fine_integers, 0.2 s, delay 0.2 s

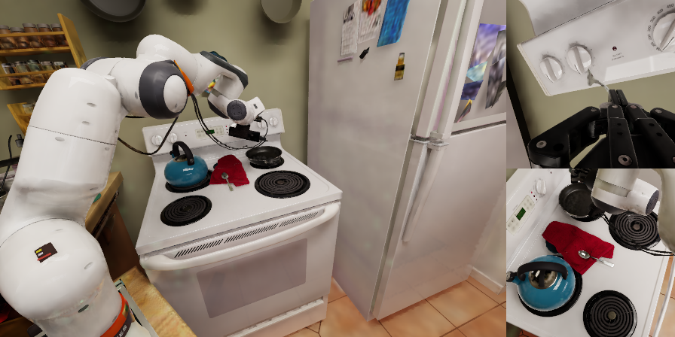R 832 261 249, 81 53 -27, -46 85 26, 3. Camera 39 -435 462, 67 60 -43, 64 -77 -9
83227,26067,24920,-2823,18678,5935,293

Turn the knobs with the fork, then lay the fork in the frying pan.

84071,26453,24498,-2687,18749,5713,36
